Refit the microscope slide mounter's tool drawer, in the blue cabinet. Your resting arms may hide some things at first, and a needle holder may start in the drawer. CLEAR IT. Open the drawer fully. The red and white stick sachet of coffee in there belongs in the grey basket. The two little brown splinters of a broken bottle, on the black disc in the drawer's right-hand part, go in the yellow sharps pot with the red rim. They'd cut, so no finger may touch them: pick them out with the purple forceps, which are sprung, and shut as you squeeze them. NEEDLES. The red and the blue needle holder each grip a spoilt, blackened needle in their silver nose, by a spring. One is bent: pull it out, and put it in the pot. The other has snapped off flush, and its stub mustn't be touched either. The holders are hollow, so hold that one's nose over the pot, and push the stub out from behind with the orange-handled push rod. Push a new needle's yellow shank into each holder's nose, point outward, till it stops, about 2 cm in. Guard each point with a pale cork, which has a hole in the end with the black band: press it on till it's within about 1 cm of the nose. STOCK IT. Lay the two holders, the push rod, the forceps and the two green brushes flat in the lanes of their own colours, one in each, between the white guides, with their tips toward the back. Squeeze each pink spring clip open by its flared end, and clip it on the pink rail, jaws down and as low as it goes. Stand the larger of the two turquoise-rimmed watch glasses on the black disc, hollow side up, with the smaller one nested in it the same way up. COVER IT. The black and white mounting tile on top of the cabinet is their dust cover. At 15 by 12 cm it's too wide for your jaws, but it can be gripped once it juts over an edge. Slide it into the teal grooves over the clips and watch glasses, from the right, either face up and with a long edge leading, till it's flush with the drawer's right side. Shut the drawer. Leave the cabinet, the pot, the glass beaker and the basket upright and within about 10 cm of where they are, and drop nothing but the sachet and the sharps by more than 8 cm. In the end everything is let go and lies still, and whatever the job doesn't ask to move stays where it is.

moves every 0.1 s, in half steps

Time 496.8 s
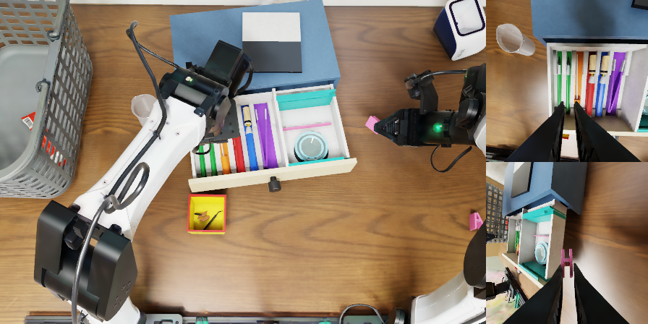C570 R567691337438572532578560517013 L486687333495597524599502515015

R437336510434568530490
R434372514432572526490
R433400519430574523490
R432434529428576520490
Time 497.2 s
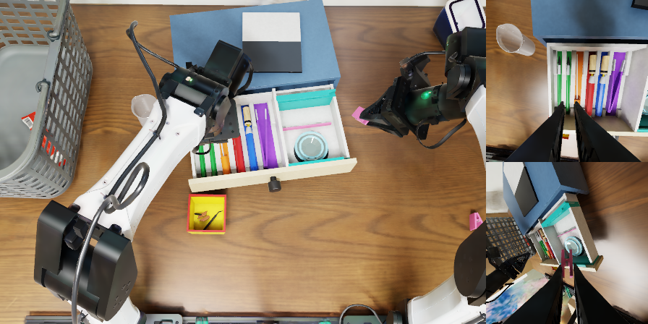C570 R555677336440578519570562465013 L486687333495597524599502515015

R430462539423578518490
R429498545420580513490
R427512546420582508490
R423520543426582503490
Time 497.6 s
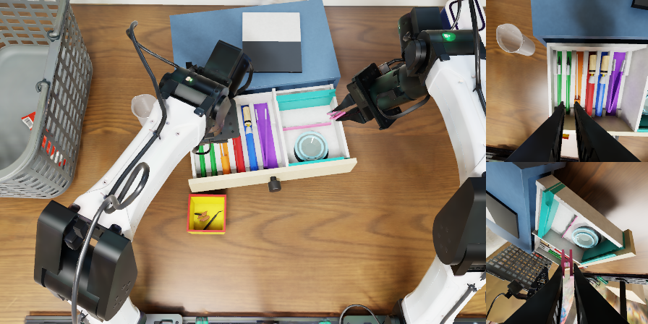C570 R543681339444583503549536421013 L486687333495597524599502515015

R424522540430582498490
R439524534445570496490
R453526531460560497490
R471528530479544500490
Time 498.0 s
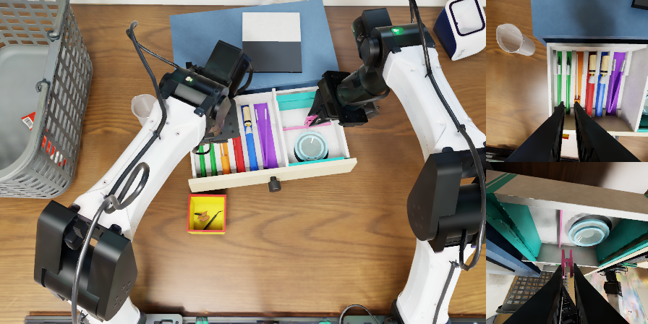C570 R534691341449586492523505403013 L486687333495597524599502515015

R480530530492530502490
R486518519496518505490
R489504513498512505490
R489488518504508507490
